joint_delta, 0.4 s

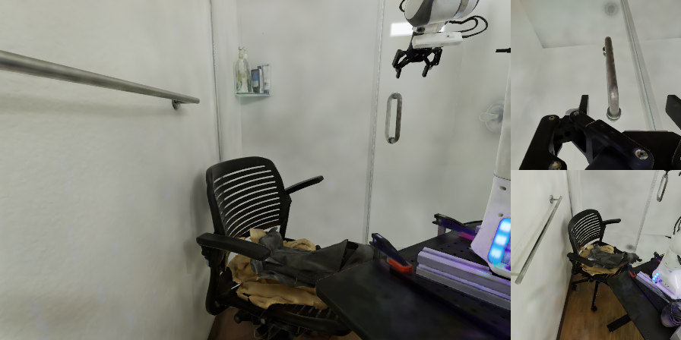R joints 24 -15 -60 -123 -20 149 10, 507 -405 526, 45 -32 -83, 59 81 1, 88. Camera -156 574 396, 89 -40 -21, -42 -91 -4

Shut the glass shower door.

R493499510500492498509500
